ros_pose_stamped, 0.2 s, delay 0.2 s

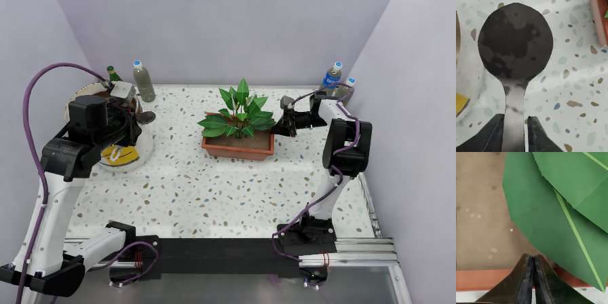R 363 -225 122, 17 91 -37, 98 -19 -1, 0. L 250 215 333, 79 -30 -54, -33 -94 3, 12. Camera -204 10 951, 50 -6 -86, -8 -100 2
right_pose: {position: {x: 0.3631, y: -0.2247, z: 0.1221}, orientation: {x: -0.640, y: -0.523, z: -0.432, w: 0.362}}
right_gripper: {position: 0.0000}
left_pose: {position: {x: 0.2500, y: 0.2148, z: 0.3335}, orientation: {x: 0.865, y: -0.142, z: 0.472, w: 0.093}}
left_gripper: {position: 0.0118}

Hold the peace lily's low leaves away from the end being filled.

right_pose: {position: {x: 0.3647, y: -0.2259, z: 0.1279}, orientation: {x: -0.636, y: -0.518, z: -0.438, w: 0.368}}
left_pose: {position: {x: 0.2901, y: 0.2314, z: 0.3588}, orientation: {x: 0.867, y: -0.164, z: 0.458, w: 0.105}}
left_gripper: {position: 0.0005}
